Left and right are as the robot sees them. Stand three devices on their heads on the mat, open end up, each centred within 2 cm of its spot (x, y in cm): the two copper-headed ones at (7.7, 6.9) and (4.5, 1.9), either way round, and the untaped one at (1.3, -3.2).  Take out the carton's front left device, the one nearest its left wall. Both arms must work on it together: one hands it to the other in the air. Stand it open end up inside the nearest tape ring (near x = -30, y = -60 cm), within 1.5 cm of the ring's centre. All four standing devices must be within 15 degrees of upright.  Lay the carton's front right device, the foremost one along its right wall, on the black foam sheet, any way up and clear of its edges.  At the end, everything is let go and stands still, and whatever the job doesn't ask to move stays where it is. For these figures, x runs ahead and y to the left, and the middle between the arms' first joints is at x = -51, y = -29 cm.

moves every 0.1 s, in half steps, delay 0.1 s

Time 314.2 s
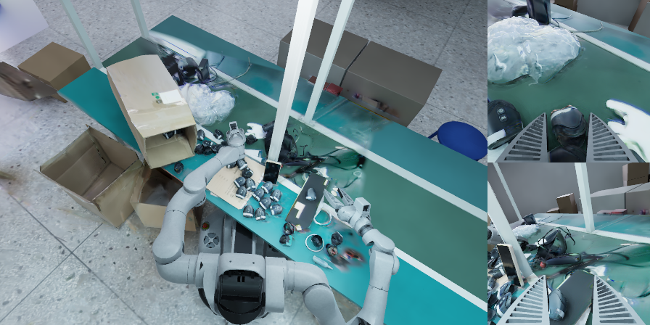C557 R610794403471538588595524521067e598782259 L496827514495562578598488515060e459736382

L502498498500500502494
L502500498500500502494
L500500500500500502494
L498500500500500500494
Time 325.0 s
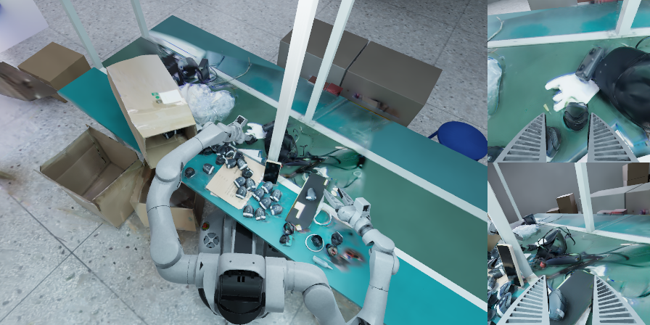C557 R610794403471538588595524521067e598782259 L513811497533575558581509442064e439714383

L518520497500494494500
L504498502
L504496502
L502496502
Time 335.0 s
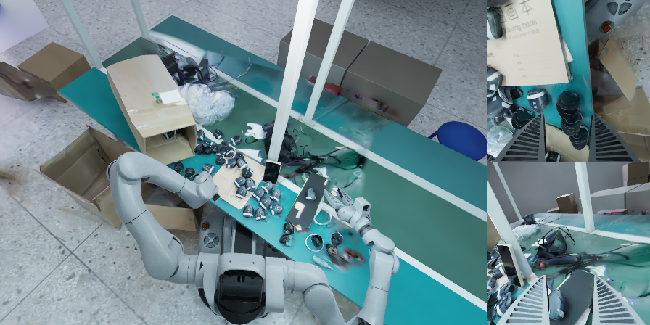C557 R610794403471538588595524521068e598782259 L453806422479583552428524434069e425672363

L508456495
L506482500e503482484
Le506492494
L504498504
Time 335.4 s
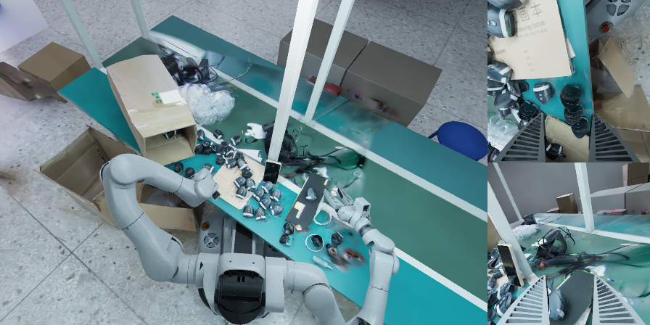C557 R610794403471538588595524521068e598782259 L453799421479583552429524434069e423666357

hold
hold
hold
hold
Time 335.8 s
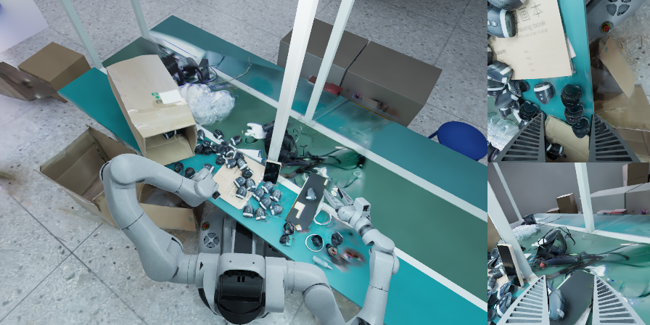C557 R610794403471538588595524521068e598782259 L454799421480583552428524434069e424665357

hold
hold
hold
hold
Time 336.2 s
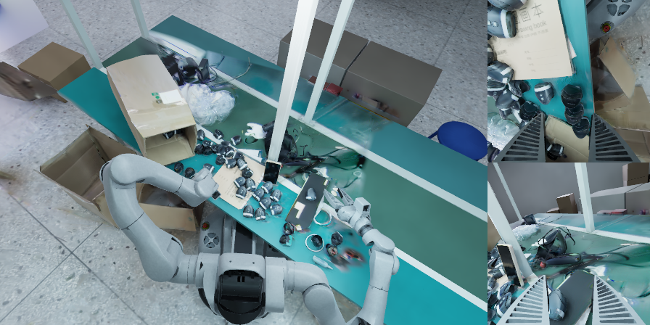C557 R610794403471538588595524521068e598782259 L454799421480583553428524435069e424665357

hold
hold
hold
hold
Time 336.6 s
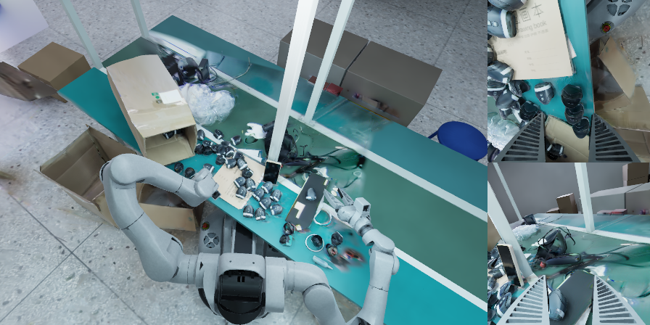C557 R610794403471538588595524521068e598782259 L454799421480583553428524435069e424665357

done
